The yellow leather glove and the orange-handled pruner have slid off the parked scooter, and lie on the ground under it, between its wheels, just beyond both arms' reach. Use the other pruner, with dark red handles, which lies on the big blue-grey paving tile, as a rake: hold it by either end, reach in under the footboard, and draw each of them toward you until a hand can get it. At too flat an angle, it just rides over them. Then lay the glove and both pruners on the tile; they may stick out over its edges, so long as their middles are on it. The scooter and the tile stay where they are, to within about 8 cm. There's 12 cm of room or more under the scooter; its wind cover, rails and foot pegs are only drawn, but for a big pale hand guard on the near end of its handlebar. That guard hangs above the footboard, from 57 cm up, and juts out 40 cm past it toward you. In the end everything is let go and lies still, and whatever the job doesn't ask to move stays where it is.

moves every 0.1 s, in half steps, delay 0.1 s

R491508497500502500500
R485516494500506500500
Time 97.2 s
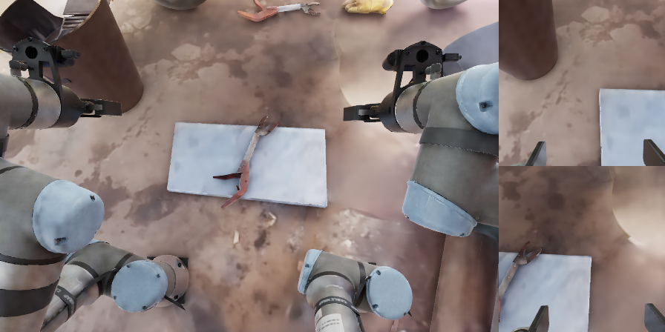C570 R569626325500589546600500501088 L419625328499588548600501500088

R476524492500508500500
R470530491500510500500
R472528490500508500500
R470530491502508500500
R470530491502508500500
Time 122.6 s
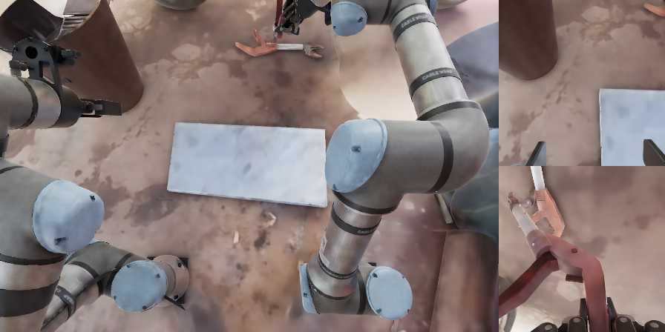C570 R524659424450584522496523403020 L419625328499588548600501500088

R497488458
R497488458494500499490
R496488454494500501490
R496486450492500501490
R497490458494500501490
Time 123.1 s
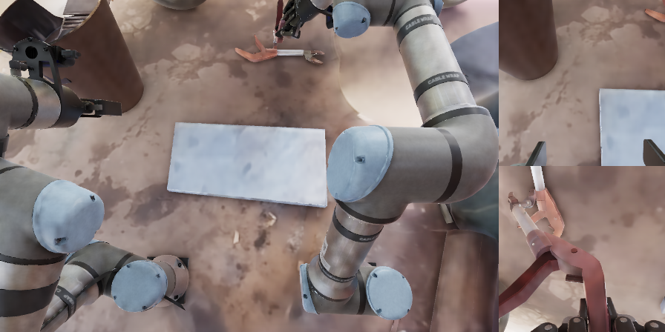C570 R524657418450584519496520402020 L419625328499588548600501500088

R497488456494500501490
R497488456494500501490
R496486454494500499490
R498486452494500499490
R497488458494500499490
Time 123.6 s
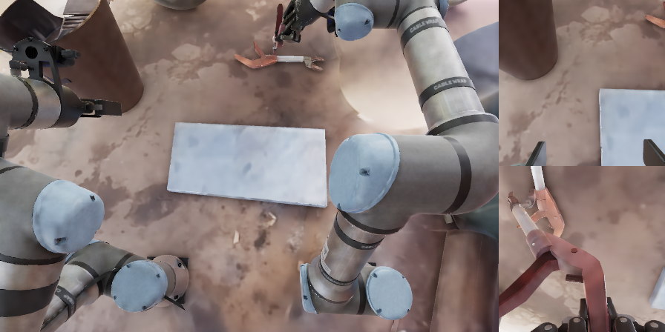C570 R524656411450585516496517401020 L419625328499588548600501500088

R498458466500500500490
R498426474508500499490
R497402482512500500490
R498390490516500499490
R497410494514500500490
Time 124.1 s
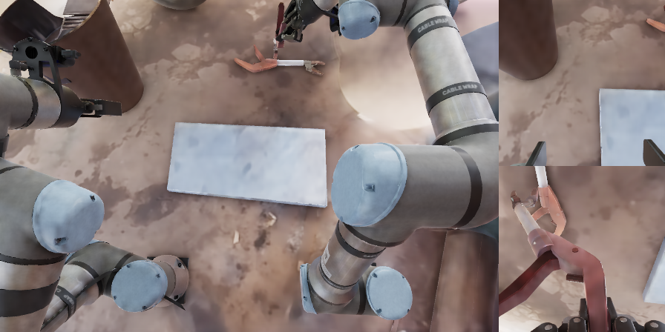C570 R524648408450585518496519402020 L419625328499588548600501500088

R497436496510500500490
R497462496506500499490
R497478496
R497486496
R498492498
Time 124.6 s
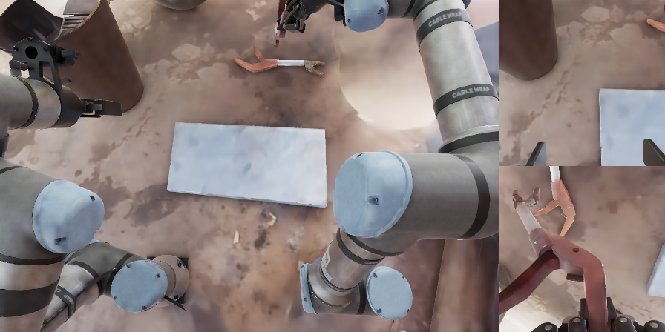C570 R524640408450584522496523403019 L419625328499588548600501500088

R498494498
hold
hold
hold
hold
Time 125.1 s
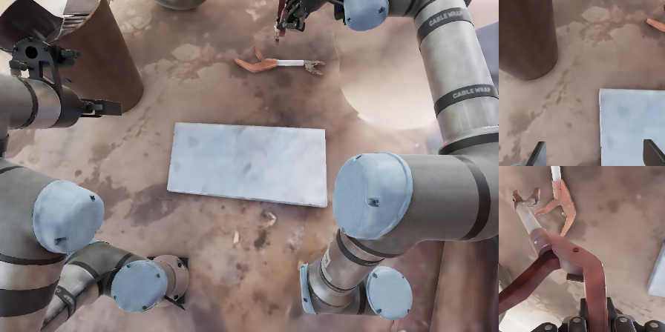C570 R523640408450584522496523403019 L419625328499588548600501500088

hold
R505504505
R515514518504502501490
R532526537508504501490
R555544562514506502490
R578566582520508501490
R601582599526510500490
R624596611532512499490
R643606616536514498490
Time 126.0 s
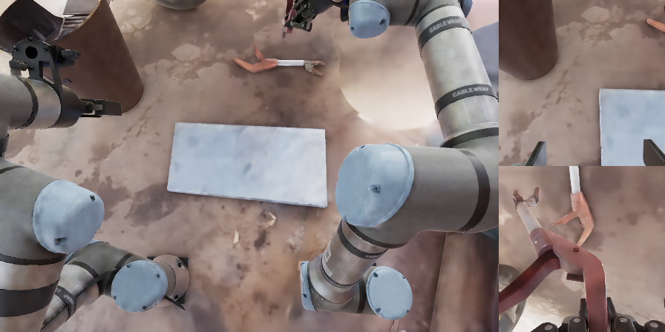C570 R533647418451581532492533406019 L419625328499588548600501500088

R661614615540516497490
R676618609542518495490
R686618597543518493490
R692618582545520493490
R695614563545520491490
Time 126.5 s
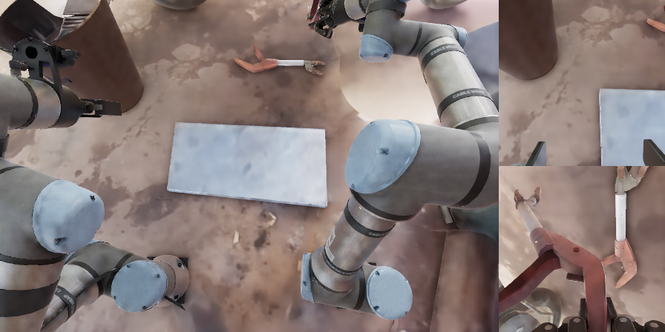C570 R558663435456573553485552416019 L419625328499588548600501500088

R692610545545518489490
R683602529542518487490
R672592512540516487490
R656582501536516486490
R638572491532514487490
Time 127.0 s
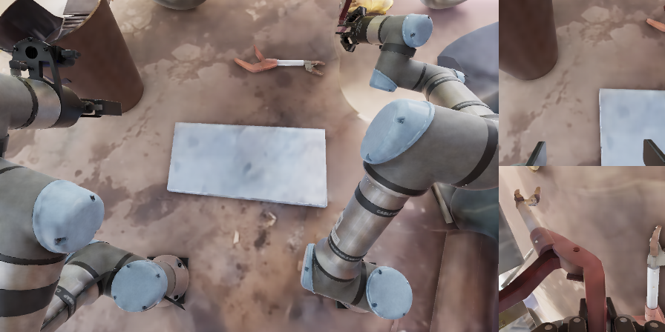C570 R585678441466561572482571432019 L419625328499588548600501500088

R617560485527512490490
R592548483521510491490
R568536485515508493490
R543526489510504496490
R525518492506502497490
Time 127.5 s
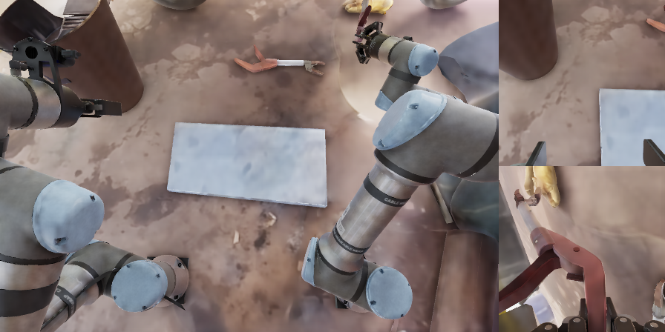C570 R600685439474553581482580442019 L419625328499588548600501500088

R513512496
R508510497
R506508497
R504508499
R504506499
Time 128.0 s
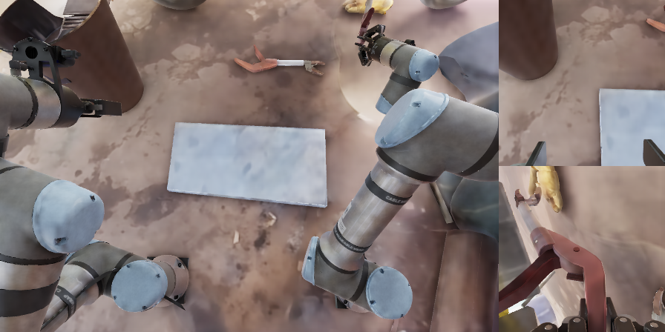C570 R602685439474552581483580443019 L419625328499588548600501500088

R502506500
hold
hold
hold
hold
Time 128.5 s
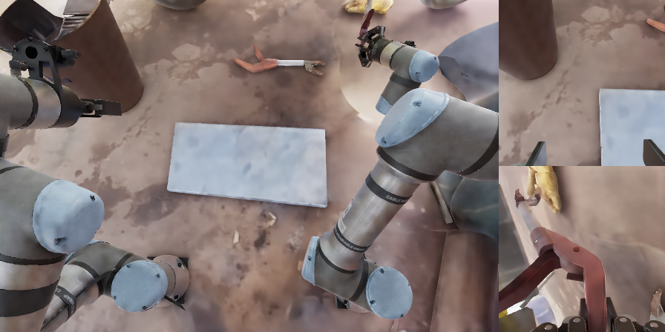C570 R602686439474552581483580443019 L419625328499588548600501500088

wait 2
R502504510
R505510519504500499490
R507516529
R510520537508502499490
R507518533506500499490
R508518535508500501490
R508518537506500501490
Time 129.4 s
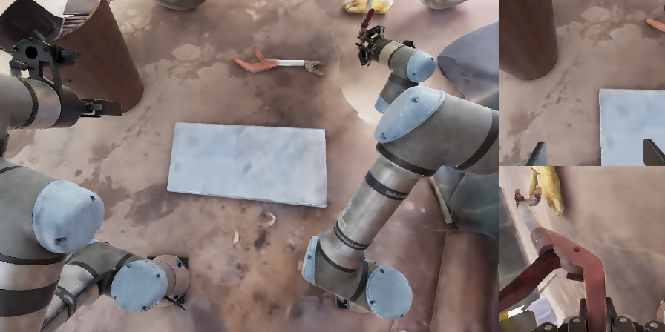C570 R603689443475550583483582445019 L419625328499588548600501500088

R509518541508500501490
R509520543508500499490
R509520543508500499490
R509520543508500499490
R511522543506500499490
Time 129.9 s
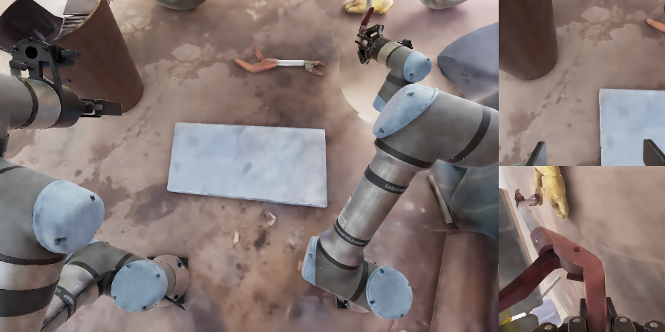C570 R605692449475547585483584448019 L419625328499588548600501500088

R508518537
R510514537
R510510539504500499490
R511506543
R514506546
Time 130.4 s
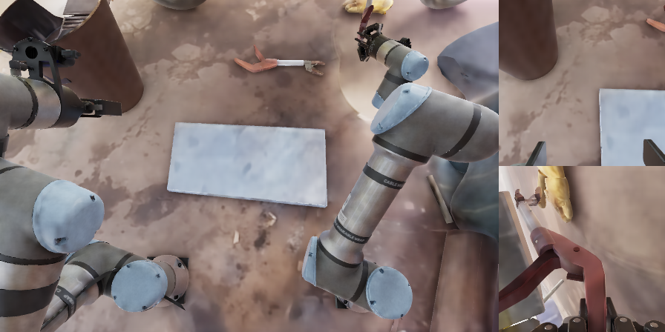C570 R607694455475545586483585450019 L419625328499588548600501500088

R514506546
R514506548
R514506548
R513504544502500500490
R513504544
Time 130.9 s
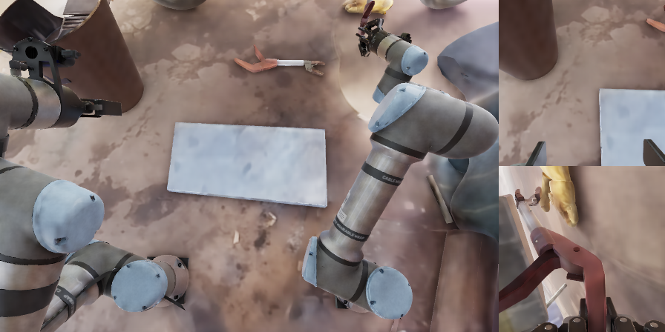C570 R609695462475544586483586451019 L419625328499588548600501500088

R513502544
R513500544498500500490
R514500546
R514498546
R514498548496500503490
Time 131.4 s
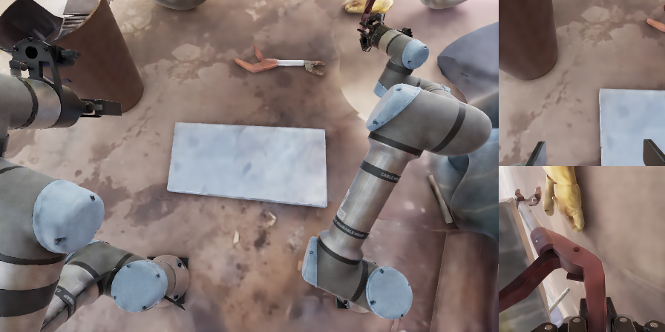C570 R612695468475545586483585451019 L419625328499588548600501500088

R514498548
R511498545496500503490
R511496543492500503490
R511494543490500504490
R513492544487500504490
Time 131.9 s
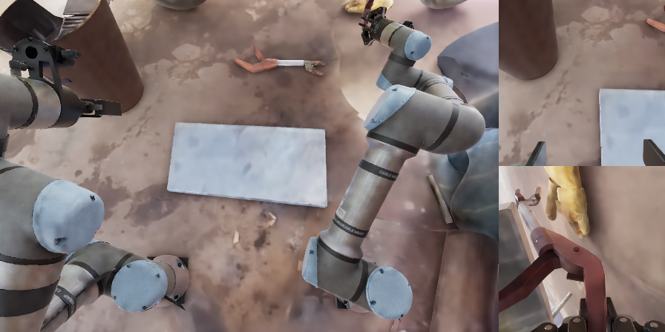C570 R614695475475546585482584449019 L419625328499588548600501500088

R513490544487500504490
R514490546485500505490
R511492541487500504490
R511490541485500505490
R510488539483500505490
